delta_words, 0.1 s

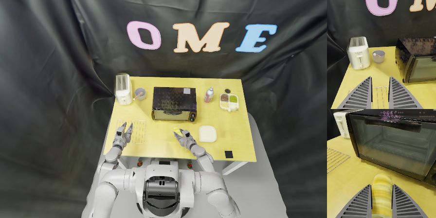R 107 1354 556, -37 60 71, 89 1 45, 45. L -254 1195 547, 12 48 87, 99 0 -14, 38. Camera 1451, 0 87 49, 100 1 0

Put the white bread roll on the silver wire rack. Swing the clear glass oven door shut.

R left 59 up 2 away 4 tipaway 1 ccw 8 close 7 L left 51 up 11 near 30 tipaway 1 ccw 3 tipright 1 open 18
